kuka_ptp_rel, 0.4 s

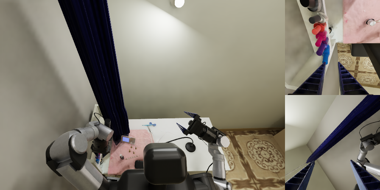R joints -12 -34 -25 -105 -141 65 -22, 383 -204 437, 44 81 38, -55 58 -60, 84. L joints 16 156 8 -124 131 53 65, 255 333 210, -11 20 -97, -13 -97 -18, 30. Camera -96 56 1184, 68 -2 -73, -5 -100 -1

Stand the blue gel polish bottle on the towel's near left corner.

R: GRIP(84.9)
L: PTP_REL {A1 0.83, A2 -2.36, A3 -3.08, A4 0.26, A5 -2.28, A6 -1.75, A7 1.17}
L: GRIP(30.9)
